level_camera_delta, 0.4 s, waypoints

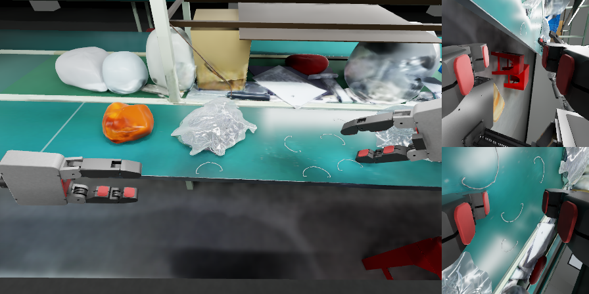R 463 517 514, -60 66 45, -57 -75 34, 106. L -258 532 358, 93 33 19, 33 -94 1, 106. Base. Head 0 46. Camera 580, 0 72 69, 100 0 0

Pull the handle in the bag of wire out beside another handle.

R499501494501504500499 L500500500500500500500 B500500500
